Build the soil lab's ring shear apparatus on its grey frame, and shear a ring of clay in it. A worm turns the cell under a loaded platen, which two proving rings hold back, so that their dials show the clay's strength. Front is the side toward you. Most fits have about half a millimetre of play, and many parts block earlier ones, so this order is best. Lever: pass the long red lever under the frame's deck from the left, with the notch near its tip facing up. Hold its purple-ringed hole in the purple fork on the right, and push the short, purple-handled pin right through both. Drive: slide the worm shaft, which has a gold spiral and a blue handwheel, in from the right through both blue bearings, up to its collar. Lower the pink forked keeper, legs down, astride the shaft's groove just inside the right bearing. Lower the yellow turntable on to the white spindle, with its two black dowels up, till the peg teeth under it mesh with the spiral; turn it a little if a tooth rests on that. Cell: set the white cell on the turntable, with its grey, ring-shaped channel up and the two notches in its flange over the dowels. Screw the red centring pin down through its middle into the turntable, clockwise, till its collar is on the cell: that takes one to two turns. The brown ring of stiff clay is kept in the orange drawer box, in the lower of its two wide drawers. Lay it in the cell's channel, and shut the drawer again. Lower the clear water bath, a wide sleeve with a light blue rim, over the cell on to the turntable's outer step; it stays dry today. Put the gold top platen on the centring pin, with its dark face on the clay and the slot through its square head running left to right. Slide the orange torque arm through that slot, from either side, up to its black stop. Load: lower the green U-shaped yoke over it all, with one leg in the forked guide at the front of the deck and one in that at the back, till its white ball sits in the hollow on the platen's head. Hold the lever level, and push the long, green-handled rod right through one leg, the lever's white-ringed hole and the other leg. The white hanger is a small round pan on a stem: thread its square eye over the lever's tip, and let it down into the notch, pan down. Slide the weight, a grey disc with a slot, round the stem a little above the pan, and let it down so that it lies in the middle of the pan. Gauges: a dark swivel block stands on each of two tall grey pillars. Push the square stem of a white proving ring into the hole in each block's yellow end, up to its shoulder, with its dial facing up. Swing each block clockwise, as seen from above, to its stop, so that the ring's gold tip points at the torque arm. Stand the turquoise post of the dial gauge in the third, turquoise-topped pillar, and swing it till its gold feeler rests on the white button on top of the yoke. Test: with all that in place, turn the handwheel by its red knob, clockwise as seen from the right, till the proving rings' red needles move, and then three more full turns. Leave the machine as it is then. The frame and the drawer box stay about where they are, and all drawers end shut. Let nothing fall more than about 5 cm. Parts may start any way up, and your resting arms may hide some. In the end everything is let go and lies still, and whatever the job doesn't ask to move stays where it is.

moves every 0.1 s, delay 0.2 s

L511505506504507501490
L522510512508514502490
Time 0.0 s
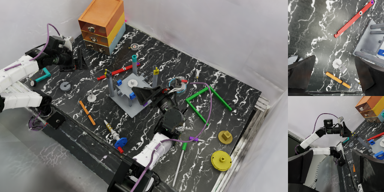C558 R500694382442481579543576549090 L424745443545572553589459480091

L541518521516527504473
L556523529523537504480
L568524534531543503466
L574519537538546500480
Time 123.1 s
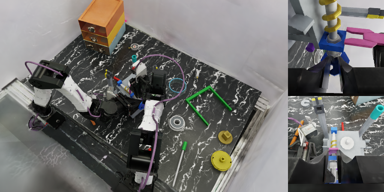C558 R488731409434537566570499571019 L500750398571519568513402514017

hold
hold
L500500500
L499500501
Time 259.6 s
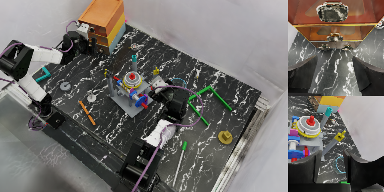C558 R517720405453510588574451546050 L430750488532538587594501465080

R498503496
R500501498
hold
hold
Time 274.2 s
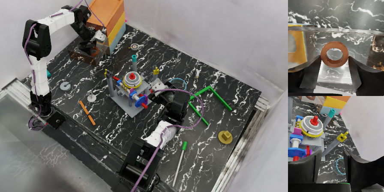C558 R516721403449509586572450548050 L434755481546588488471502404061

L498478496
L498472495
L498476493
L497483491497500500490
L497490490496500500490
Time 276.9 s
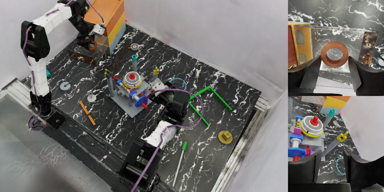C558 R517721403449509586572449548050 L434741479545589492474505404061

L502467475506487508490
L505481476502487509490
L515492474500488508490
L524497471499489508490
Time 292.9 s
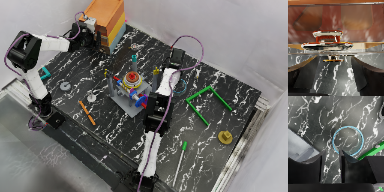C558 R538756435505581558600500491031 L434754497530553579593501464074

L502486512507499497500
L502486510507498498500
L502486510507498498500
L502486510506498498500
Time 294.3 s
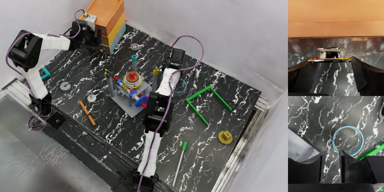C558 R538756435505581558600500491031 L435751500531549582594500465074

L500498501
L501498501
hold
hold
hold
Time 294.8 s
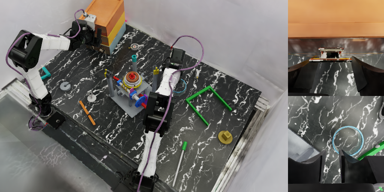C558 R538756435505581558600500491031 L435751500530549582594500465074

R501508505500507500507 L497499490
R501517510500514500507 L494499481
R502526513500517500506 L492499470500502499500
R501535515500517501500 L490499461498503499500
R503538512499513501500 L497500457495508497500
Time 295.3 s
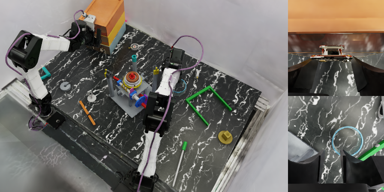C558 R538756436508581558599500486036 L434750500531546583594500465074

R505535509499509500500 L506503455492513495500
R505528506500506500500 L521505445487523491494
R504522505500504499500 L531507434484530488494
R502517503500503500500 L537507422480537486490
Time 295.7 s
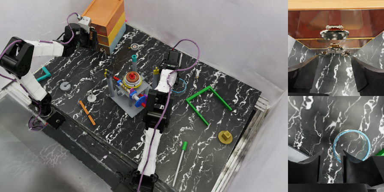C558 R538765440513581557597501476037 L433745492536541584592497462074

R501517500 L540508412477541485494
R500517498 L540510407475543485493
R500516497497502500500 L538512404473544486500
R500516496497502500500 L531513408473541488500
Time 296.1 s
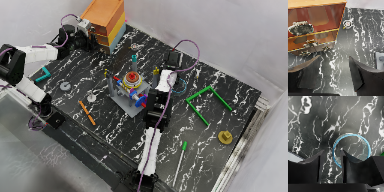C558 R539766442515580558597501475037 L442739479565536567575484436063

R500516496497502500500 L525511414474538490500
R499515496497501500463 L516511426476531493500
R498511496498501500463 L511511435477526496500
R498499496498500501475 L504513449480518499500
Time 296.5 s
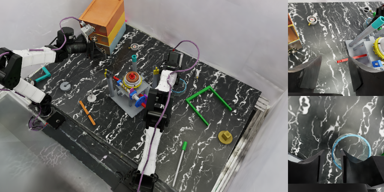C558 R539767442516580558596500473032 L452737461588531537546468417061

R499489495 L500515460482513502500
R499482494 L497517467484509503500
R499476494 L496518471484506504500
R499477495 L495518473485505504500
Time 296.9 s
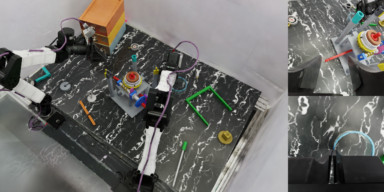C558 R539768442516580557596500473004 L455735454594527522532462413061

R499477499 L495518474485505505500
R500478502 L495518477486504505500
R501477503503500499498 L495516482488503505500
R501477504504500499498 L496514488491501504500
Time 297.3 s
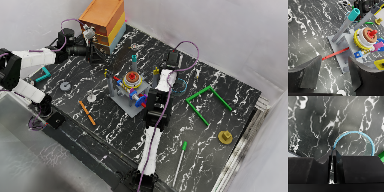C558 R538768440515583554596500473004 L455736450594528518529458414061

R501477504504500499498 L496511492493500504500
R501478505504499499498 L497507496496500503500
R501479505504499499498 L499503499
R501481504504499499498
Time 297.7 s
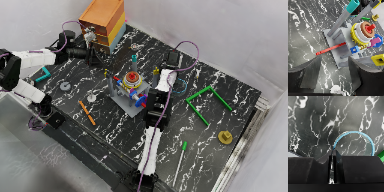C558 R538768439515583553596500473004 L454739447594532513529451417061

R501485502 L501497503
R500489501 L501497503
R500495500 L501496503
L501496504
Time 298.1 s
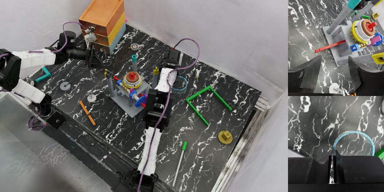C558 R539763440516582556596500473004 L454741446593534513529450419061

R500504500 L501496503
R500505499 L501496503
R500505499 L501496503
R500505500 L501497503
R500505500 L501498503
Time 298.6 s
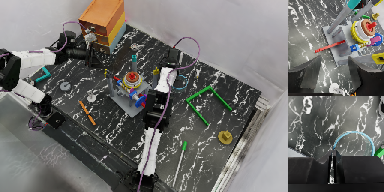C558 R539762441516581557596500473004 L454740446593534513529450419061

R500505499 L500499502
R500505500
R500504499
R501492503501500500498
R503479506503500500498
R504456509507499499498
R505434513510498498498
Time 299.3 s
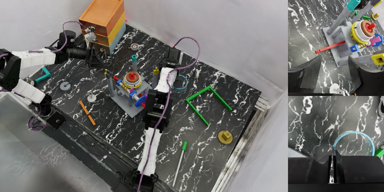C558 R539761441516581557596500473004 L454740446593534513529450418061

R503417511512497498498
R503405506513496497498
R500401497513495497498
R497402490512495496498
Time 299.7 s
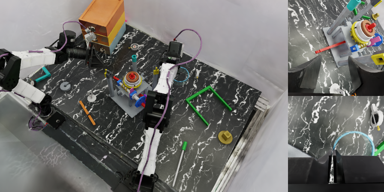C558 R539748445515576563597501476004 L454740446593534513529451418061

R492415483509494496498
R488427479506493495498
R481446477502491495498
R475460476499490495498
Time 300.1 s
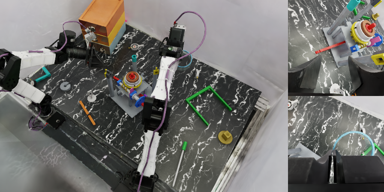C558 R538720446515565574598499481004 L454740446593533513529451418061

R463471473496488493498
R450477471494485492498
R437476465493484491498
R432478459492484490498
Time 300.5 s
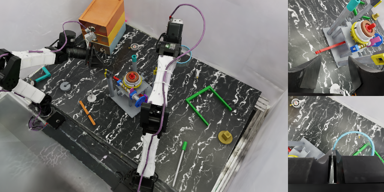C558 R532709440512565575599494489004 L454740446593533513529451418061

R438485458492486493498
R445492460492489494498
R455503470492492498498
R460512478492494499498
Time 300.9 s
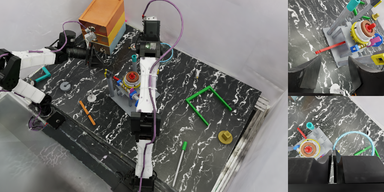C558 R509700430501567575599488510004 L454740446593533513529451418061

R462525487491495502498
R459534492489495504498
R456544497489495506498
R454550502489495508498
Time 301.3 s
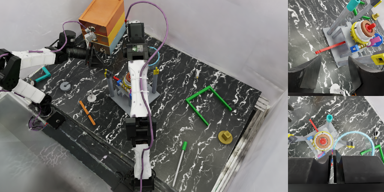C558 R495702424494571570597488521004 L454740446593533513529451418061

R460556505489496509498
R466553507491497508498
R477547510494499507498
R485546511496501505498
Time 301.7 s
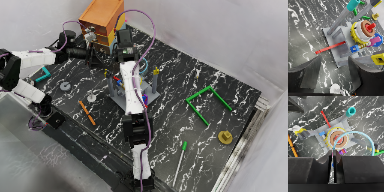C558 R483714422486578561596494529004 L454740446593533513529451418061

R490541510497502504498
R493536509499502503498
R493524509500501503498
R493516508
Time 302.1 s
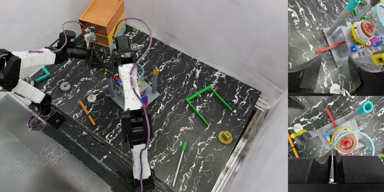C558 R480725422484580557595498530004 L454740446593533513529451418061

R494510507501501503498
R494511505
R495512502
R495510501
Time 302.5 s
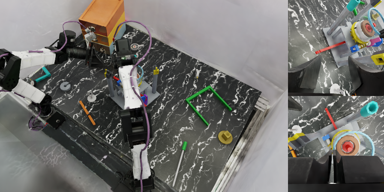C558 R479729424483579559595498530004 L454740446593533513529451418061

R496507501
R496506501
R497506501
R497506500
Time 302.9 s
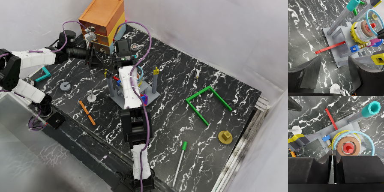C558 R479730424482579559595499530004 L454740446593533513529451418061

R498505500
R499505500
R500505500
R500504500
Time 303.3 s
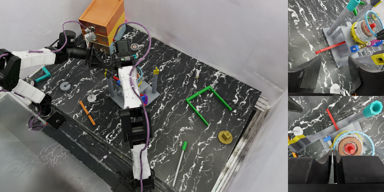C558 R478730424482579559596500529004 L454740446593533513529451418061

R500504500
R500503501
R501503501
R500502501
R501500500
